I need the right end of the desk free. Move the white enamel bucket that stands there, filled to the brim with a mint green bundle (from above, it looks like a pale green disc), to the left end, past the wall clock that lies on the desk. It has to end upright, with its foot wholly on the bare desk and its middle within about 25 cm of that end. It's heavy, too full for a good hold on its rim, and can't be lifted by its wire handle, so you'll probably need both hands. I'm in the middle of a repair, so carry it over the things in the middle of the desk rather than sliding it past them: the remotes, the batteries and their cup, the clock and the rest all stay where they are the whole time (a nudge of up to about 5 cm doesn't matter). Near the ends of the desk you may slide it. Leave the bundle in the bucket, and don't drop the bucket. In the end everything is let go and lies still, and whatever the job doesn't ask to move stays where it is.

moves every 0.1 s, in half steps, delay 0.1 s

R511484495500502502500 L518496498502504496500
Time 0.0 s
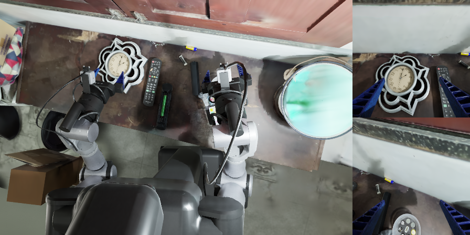C601 R504711288487559580598498517104e516705183 L396711289513558580599500484103e383706182

R525470487500504504500 L536494496503510492500
R548442480501506506500e567482518 L567488490504518485500e470496487
R565426472499510508500e590474526 L585484488506522479500e462494488
R589414467501512508500 L605484482503526475500
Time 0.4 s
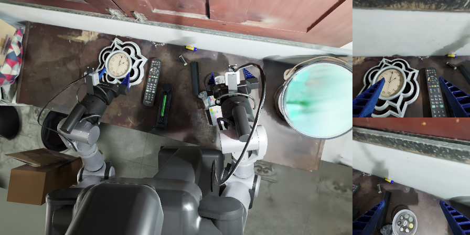C601 R513701283487560579599504513104e525702186 L409708288529553580596490472103e380706181

R594412463501514510500 L616484478501528472500
R610420459501518512500e587458500 L622482478498528470500e483496510
R614430456502516516500e592452477 L622484476495528472500e472492521
R625446451498518516500 L622490474489530475500
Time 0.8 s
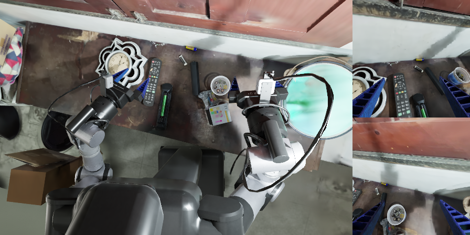C601 R532685275488558580599514504104e541695187 L433705283554545571584470454103e380706182

R625450451496520519500 L624490473487528475500
R623456453498520520500e561454457 L622492474483524478500
R626460455498518520500e562450444 L623494469478524480500e505488560
R631476450496520521500 L623496467476524485500e500484568
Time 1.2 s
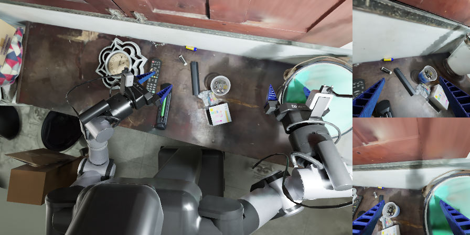C601 R554677266490558581596526494104e552687181 L455703278571542556570453446103e383705189

R632480454497520523500 L621500466479524488500
R630496457497518527500e535456454 L622498462476522487500
R630506459497518527500e534452448 L620500460475520489500e539482558
R632526458495520527500 L620500460473518491500e535476562
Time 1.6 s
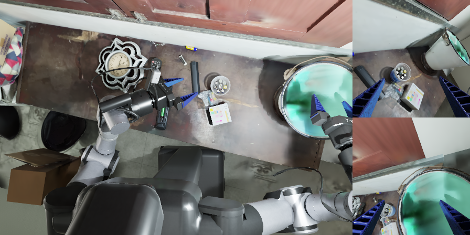C601 R584674256490559580588543480104e561677173 L484703269584542533554435447103e390702202

R627530463499520526500 L618500460473518493500
R615538468499518526500e526452479 L608498461475516495500
R606540474499516524500e528442483 L593500465477512497500
R576538477496512519500 L567502472484510498500e521474538
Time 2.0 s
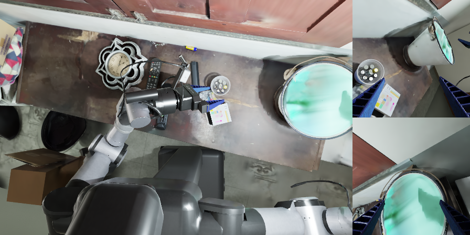C601 R605680251490557582578555471104e566669169 L503703262588543518546425453103e398698211

R553530486498508514500 L550502478488506499500e501474540
R526514495499504508500 L521506493
R506504499e504490496 L509500495
hold
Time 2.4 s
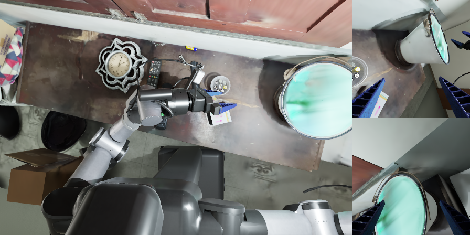C601 R614684248489557581572561466104e569663170 L511703259589543512544421457103e401695216

hold
hold
hold
R499506508502500504500
R498512514505498509500
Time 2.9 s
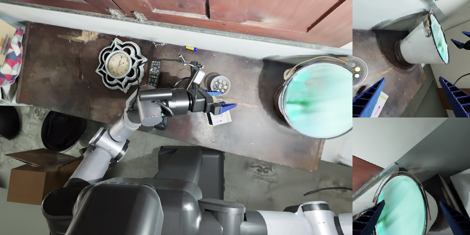C601 R614685248489557581571562466104e569662170 L512703259589544512544421457103e400694217

R495526525508498519500 L504498500e480486522
R492536533509498527500 L504498500e473480529
R482558534509498527500 L502500500
R473572531507498523500
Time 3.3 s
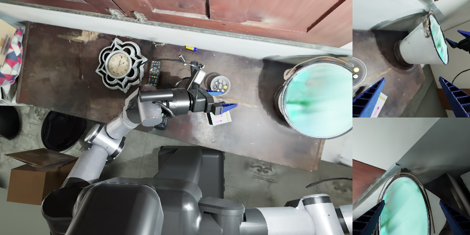C601 R612692254479549585562574472104e569663175 L512702259589543512544421457103e397692220

R470568518504500514500e488530501 L502498500e482482522
R469552508e481542478 L504498500e479476529
R466532498 L504500500
R464508502 L504498498
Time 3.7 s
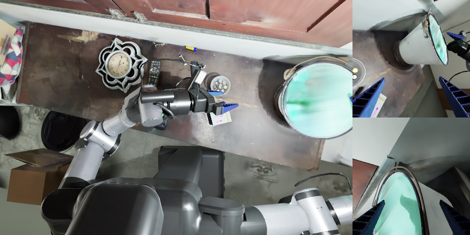C601 R607703257477547585557578473104e567668175 L513702259589543512544421458103e395689223

R456496503502496498500 L504498500
R446498504 L504498500e486478522
R432498504502494500500 L506498499e485474526
R428498504502494500500 L502500502
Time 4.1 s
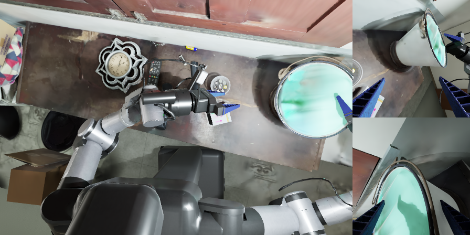C601 R597703258476547585557578474104e561676170 L514701258589543512544421458103e394687225

R426498505 L504498500
R424498507502494500500 L504498500
R422500507502494498500 L504496500e494482515
R424500505502494500500 L504498500e490478519
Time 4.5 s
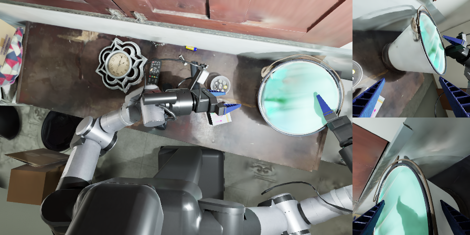C601 R582703259474546585558578476104e553685164 L515700258589543512544421458103e394685227

R424500505502494500500 L502500502
R426500505
R438500503500494500500 L502498500
R452500504
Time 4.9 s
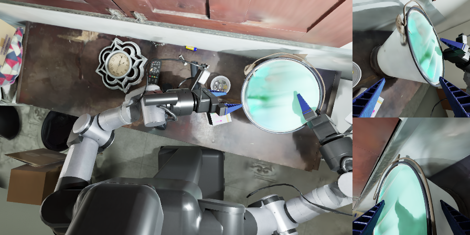C601 R570703260472545585559578478104e548689161 L516700258589543512544421457103e393683229

R474500501 Le495488511
R486500500 Le495488511
R494500499
R496500500
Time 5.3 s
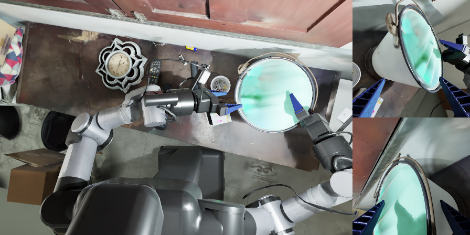C601 R566703260471545584559578479104e546691160 L516700258589544512544421457103e393681230

R496500500
R496500500
R496500500
R496500500
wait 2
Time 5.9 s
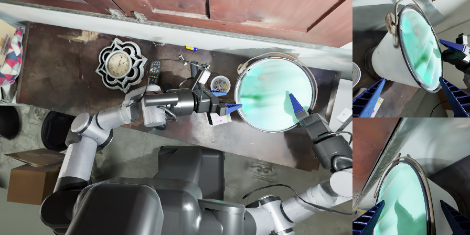C601 R565703260470545584559578479104e546691160 L516700258589543512544421457103e393681230

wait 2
L515500504
L531500506
L539498506
L535498510e530476517
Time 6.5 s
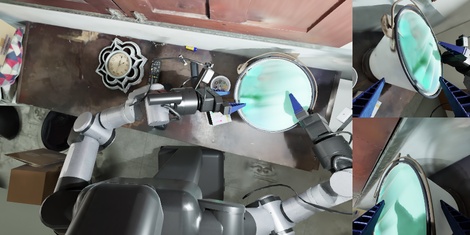C601 R565703260470545584559578479104e546691160 L521700259589543512544421458103e396680232

R494500501 L527496503e518474516
R490500501 L516496496
R488500501 L511494491
R488498501 L513490488
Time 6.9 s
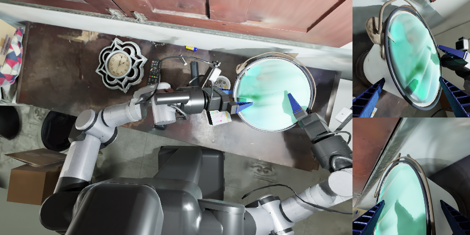C601 R564703260470545584559578479104e545691160 L524700260589544512545421458103e399677234

R490492503 L513484488e506478513
R491486505 L515476488e504472518
R489472505 L511462489
R484456504 L507448489501504494500
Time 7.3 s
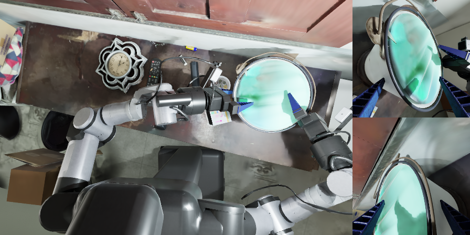C601 R564702260471547584558578476104e546690160 L524699260588546513547422459104e399673236

R472436501506494499500 L495426489503504494500
R462424500508490499500 L483416490503502492500
R450424500508488499500 L469412490503502490500
R440426501508486501500 L458416489503504490500e453476512
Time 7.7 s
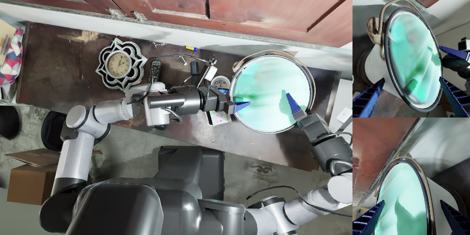C601 R559692260469546583559578479104e548689160 L519689260588545513547422458104e395670238

R442440501508486501500 L463430492503504492500
R450450502508488499500 L471442493503502492500
R468468502506492499500 L489462489501502494500
R484478504506496499500 L503474490501502494500
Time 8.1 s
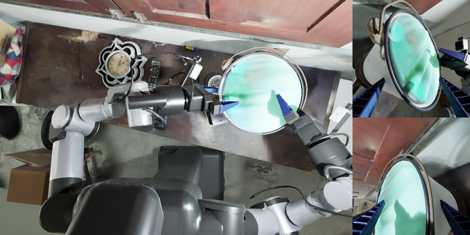C601 R550684259463544582560579485104e550688161 L510680261589543514545421457104e387666239

R490484503 L511482487501504494500
R491484505 L511482489501504494500
R491484505 L511480491501502494500
R491484505 L511480491501502494500
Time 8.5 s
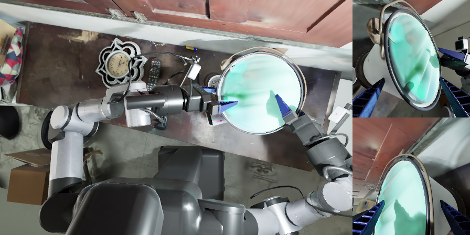C601 R550683259463544582560579485104e550688161 L510680260589544513545422457104e386666239

R491484505 L511480489501502494500
R491486505 L511480489501504494500
R491486505 L511480489501504494500
R491486505 L511480489499502494500
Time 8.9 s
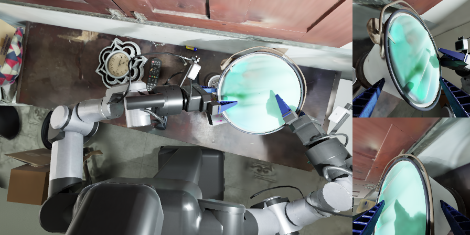C601 R550683259463544582560579485104e550688161 L510680260589544513545422457104e386666239

R491486505 L511480491499502494500
R491486505 L511480491501504494500
R491486505 L511480491501504494500
R491486505 L511480491501502494500
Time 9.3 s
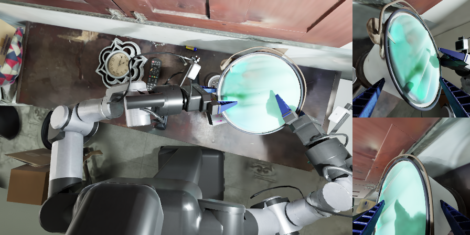C601 R550683259463544582560579485104e550688161 L510680260589544513545421458104e386666239

R491486505 L511478491501502494500
R491486505 L511478491501502494500
R491486505 L511480489501502494500
R473478507506492501500 L493472495503502494500
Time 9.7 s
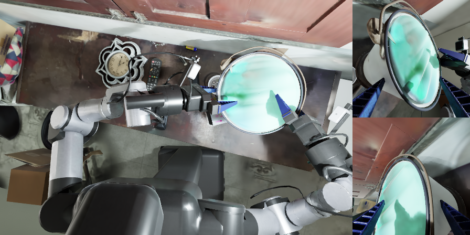C601 R550683259463544582560579485104e550688161 L510680260589544514545421458104e384666239

R453472512506488501500 L474468499503504492500
R427466517508484501500 L451460508503502490500
R416464520508480501500 L437456509503500490500
R398462522510476503500 L421454513503498490500
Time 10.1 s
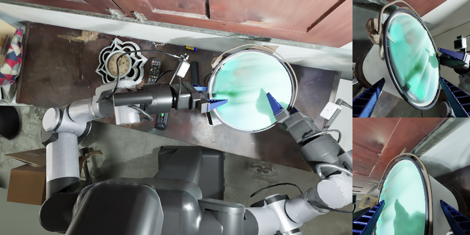C601 R541681261457543580560579490104e550688163 L501677262590542514544421457104e377666237

R386462523510474503500 L409456515503498488500
R376472525510474503500 L401466518505496487500e422516453
R374480525510472503500 L401474518505494489500e427522444
R374484525509472505500 L399482518503492490500
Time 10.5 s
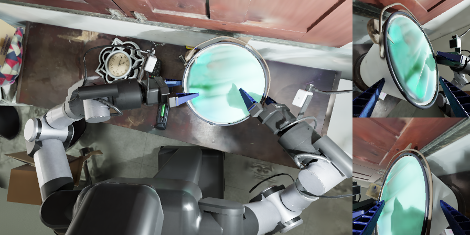C601 R521677266445539574560580502104e550689171 L480673267591538518542420457104e360666229

R374482527509472505500 L400482520503490490500
R372482523509472505500 L399484518503488492500
R371480519509474505500 L397482516503486492500
R370480511508474503500 L399484512503482492500
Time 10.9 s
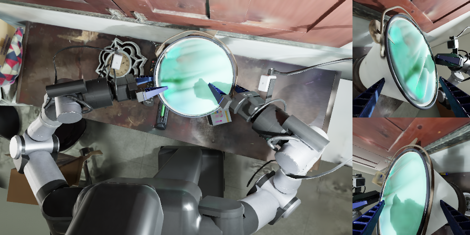C601 R498677271433537564557581514104e547691181 L457673272590536526543419460104e346667215

R370480507508474503500 L396486508503480494500e452504417
R369480503507474505500e460512569 L396488502504480496500e460504414
R369478501507476505500e454512570 L395488500504480496500
R369478499507478505500 L397488500502478498500
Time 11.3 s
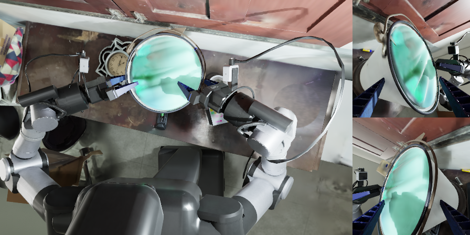C601 R471677274423536552554580525104e540693195 L430673275584534542549419466104e335665196

R369478497505480507500 L397488500500478500500
R370478493505482507500 L397488500500478500500
R370478489505482507500 L397492498498478500500e494504430
R369476485505484507500 L397494496498478502500e499506438
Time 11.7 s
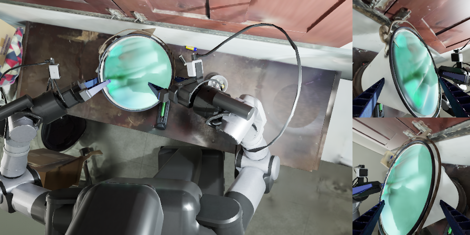C601 R448678273417536543551580531104e530694206 L407673276575536555556420477104e330663181

R369474485505486507500 L399492496498478502500
R369474481505486507500 L399490496496478502500
R369472481505486509500 L399492494496478500500
R371474479505486509500 L399492494496478500500
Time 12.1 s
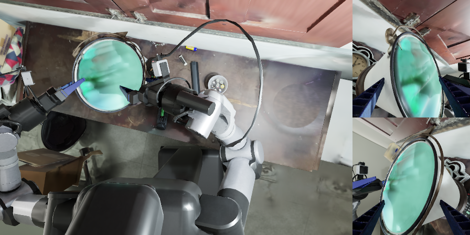C601 R424677271414535537548581535104e518694214 L383673276562541567562423489104e330662170

R373474481505486507500e453476546 L401494494494480501500
R379476480503488508500e461468549 L407496493496482498500e508510481
R385480479505488505500 L412498492498484498500e508516485
R393480478505488505500 L420500491498486498500
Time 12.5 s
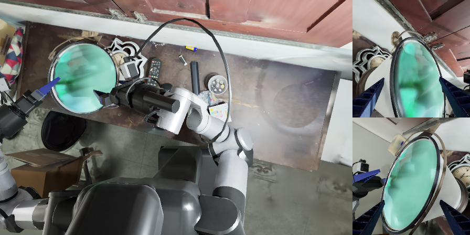C601 R402678269412535531545581538104e508690221 L361675276550545574565424502104e331662165

R401478479505490507500 L429498492498488498500
R410478484505490507500e468466534 L437502491498490496500
R416478484503490508500e474460539 L443502493500490496500
R423480483505492505500 L451502492500492496500
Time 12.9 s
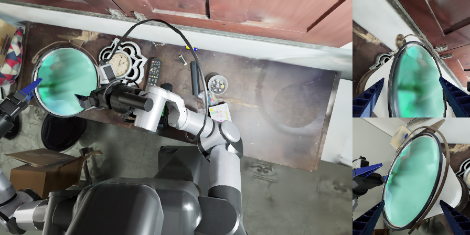C601 R385680266410535526543581541104e499686226 L344676275542546578565424510104e331663163

R425482481503492506500 L452502489500492496500
R425482481503492508500e466470520 L454504489500494496500
R452476487503496508500e491468525 L481500494e503510506
R454480485505494505500 L483500494499498494500e503510506
